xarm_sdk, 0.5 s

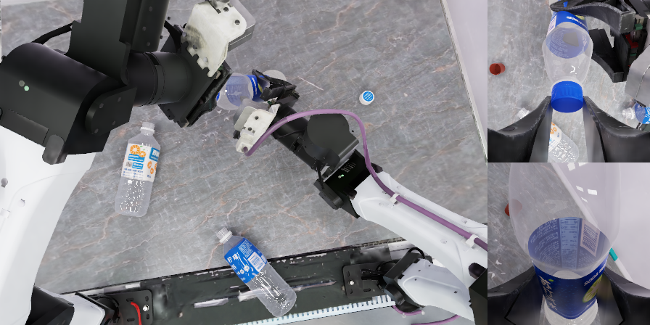R 392 -36 183, 74 66 -12, 57 -52 64, 47. L 345 38 284, 31 -57 -76, -85 -52 4, 29. Camera 157 11 741, 17 -4 -98, -11 -99 2
right.set_servo_cartesian([392.4, -36.1, 182.8, 100.3, -49.2, 124.2])
right.set_gripper_position(471)
left.set_servo_cartesian([344.7, 37.6, 283.6, 177.0, -40.2, -56.7])
left.set_gripper_position(288)

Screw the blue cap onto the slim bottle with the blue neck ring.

right.set_servo_cartesian([390.8, -33.0, 184.6, 99.7, -49.2, 125.8])
right.set_gripper_position(22)
left.set_servo_cartesian([341.0, 45.5, 303.0, 179.0, -42.4, -60.6])
left.set_gripper_position(0)
